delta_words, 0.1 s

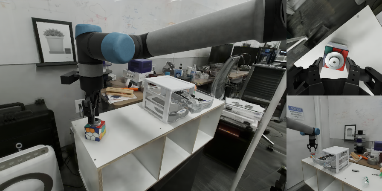R -163 284 448, 0 100 -4, -2 4 100, 48. Camera 375, 3 39 92, 100 -7 0

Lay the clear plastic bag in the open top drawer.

R right 3 up 39 away 3 cw 3 open 16
